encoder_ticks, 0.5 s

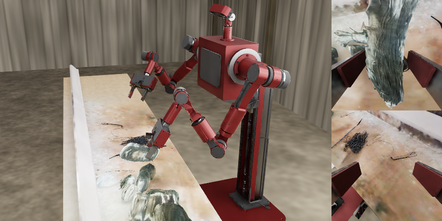R joints 115 -50 -79 -124 67 103 -6, 387 -379 166, 55 38 -74, 57 -82 0, 92. L joints -106 -107 120 -124 19 116 -3, 514 269 120, 51 -9 -86, -26 -96 -5, 68. Camera 942 1678 855, -32 -88 -34, -94 34 0
3352,1483,1144,639,2811,3218,1981,92,845,835,3413,632,2262,3365,2011,68

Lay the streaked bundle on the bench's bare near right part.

3352,1483,1144,639,2811,3218,1981,91,770,896,3464,730,1938,3311,2204,27
